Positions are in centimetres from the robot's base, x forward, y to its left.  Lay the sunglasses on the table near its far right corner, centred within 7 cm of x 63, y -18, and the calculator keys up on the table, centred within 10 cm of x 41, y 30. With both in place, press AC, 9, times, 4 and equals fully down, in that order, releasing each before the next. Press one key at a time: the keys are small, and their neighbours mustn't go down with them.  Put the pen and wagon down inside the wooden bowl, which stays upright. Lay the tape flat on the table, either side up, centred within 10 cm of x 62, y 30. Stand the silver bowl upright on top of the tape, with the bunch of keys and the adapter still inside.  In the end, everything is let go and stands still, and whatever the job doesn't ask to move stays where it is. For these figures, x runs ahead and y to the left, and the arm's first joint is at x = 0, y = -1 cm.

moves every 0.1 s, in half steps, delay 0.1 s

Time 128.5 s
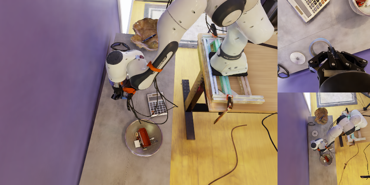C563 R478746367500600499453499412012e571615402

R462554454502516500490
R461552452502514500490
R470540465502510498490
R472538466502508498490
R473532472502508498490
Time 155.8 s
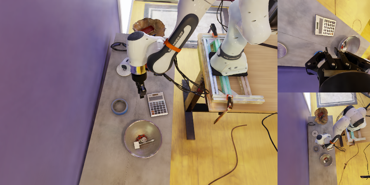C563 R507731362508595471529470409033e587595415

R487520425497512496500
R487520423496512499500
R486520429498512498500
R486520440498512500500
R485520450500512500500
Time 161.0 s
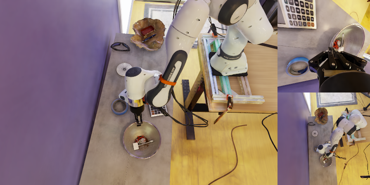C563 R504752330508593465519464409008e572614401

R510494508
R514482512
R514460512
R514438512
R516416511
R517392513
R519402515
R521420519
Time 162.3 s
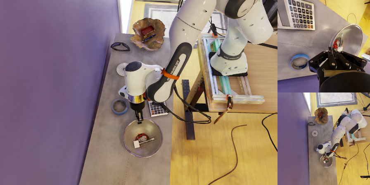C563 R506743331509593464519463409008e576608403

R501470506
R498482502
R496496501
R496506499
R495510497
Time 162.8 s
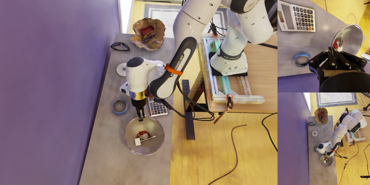C563 R507737332508593465519464409008e579605405

R495508495
R495508493
R495508493
R495508493
R495506493
R493504493
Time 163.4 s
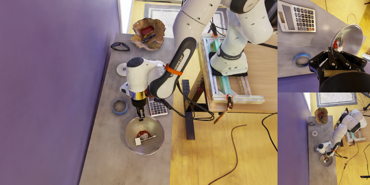C563 R507738333509593465519464409008e579605405

R490502492
R491500493
R493500495
R496500499
hold
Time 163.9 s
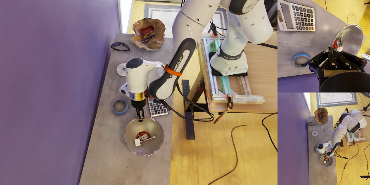C563 R506739331509593465519464409008e578606404

hold
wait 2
R484498527500504500492
R470496552500508500492
R467494558498510500492
R461492570498512500492
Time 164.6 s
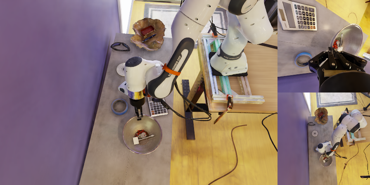C563 R504739335507594466517465408008e578606405

R460488576496512501492
R459486580496512501492
R460484584496512499492
R460480584496512499492
R461478582496512499492
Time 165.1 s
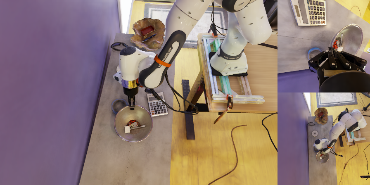C563 R494740350503594466510466406008e576606410

R463478581493514497492
R465480581493514497492
R467482581493514495492
R467488581493512495492
R468492574493510495492
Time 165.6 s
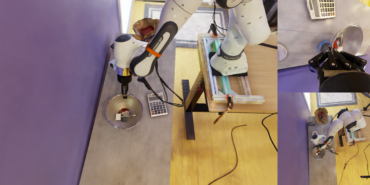C563 R484739366499594466500466406008e574606415

R471498566493508497492
R482500540493504497492
R487510529493502495492
R491514520493500495492
R489518518493498495492
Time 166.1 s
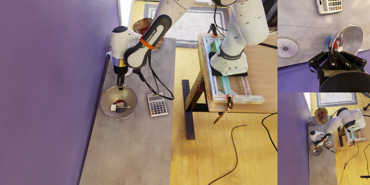C563 R479739378496594467495466406008e573607419

R489516520493498495492
R491514518493498495492
R494510513493498497492
R499510506493498497492
R502512500493498497492
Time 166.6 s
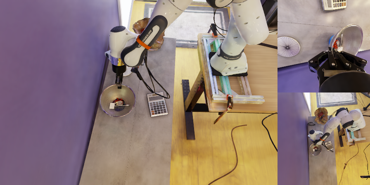C563 R476743382497594467494467406008e570609420

R504512497493498497492
R502510498493498497492
R502510498493498497492
R502506498492498499492
R502504498493498497492
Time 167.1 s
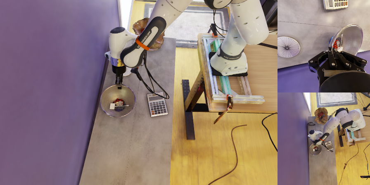C563 R476744382497594467495467406008e569610420

R504504497493498497492
R504504497493500497492
R504504497493500497492
R504504497493500497492
R503502495
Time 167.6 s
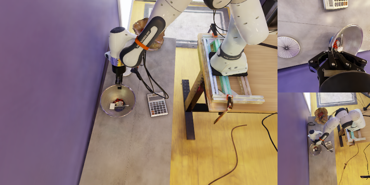C563 R476745382498594465495465406008e569611420

R503500495
R503500495
R503498495
R503498495
R504498497
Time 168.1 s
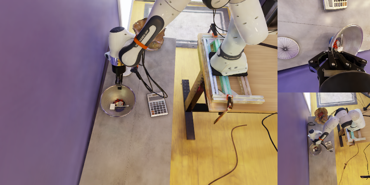C563 R477745382499593464494464407008e568611421

hold
R500496502
R500496502
R500496502500500502528
R500496502500500502528
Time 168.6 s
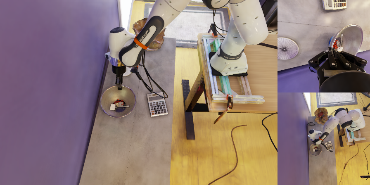C563 R477745381499593463495463407008e568611421

R500496502500500502528
R501498504502500502519
R501498504502500500510
R501498504
R501498504
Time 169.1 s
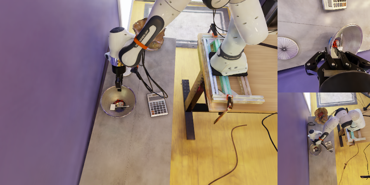C563 R477745381499593463495463407037e568611421

R503500504
R503500504
R503502504
R503502504
R503502504
R503502504
R504476511
R503450520
R506416523
R508390525
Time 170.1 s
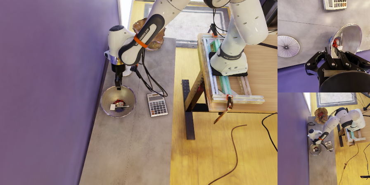C563 R476742383498593464496464407037e570610421

R512376520
R517374515
R518412511
R519452507
R517488505
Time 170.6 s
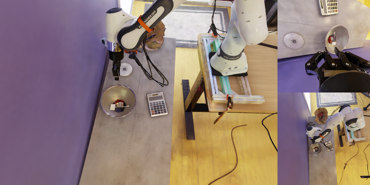C563 R475721385498593464496464407037e578601423

R515508504
R511512502
R506510501
R502506500
hold
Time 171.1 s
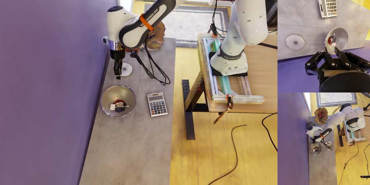C563 R477721386499593464495464407037e580600423

hold
hold
hold
hold
hold
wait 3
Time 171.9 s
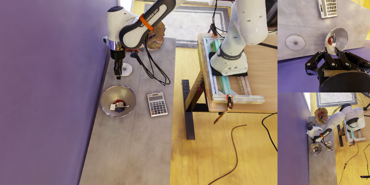C563 R477721386499593464495464407037e580600423

hold
hold
hold
hold
hold
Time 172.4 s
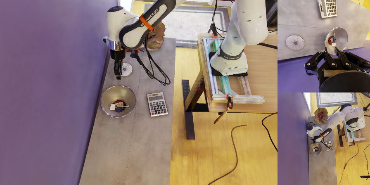C563 R477721386499593464495464407037e580600424

hold
hold
hold
hold
hold
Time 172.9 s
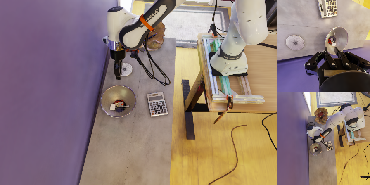C563 R477721386499593464495464407037e579600424

hold
hold
hold
hold
hold
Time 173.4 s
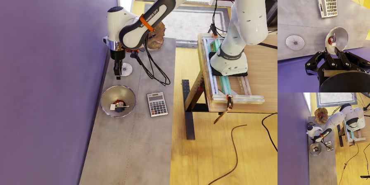C563 R477721386499593464495464407037e579600424

done
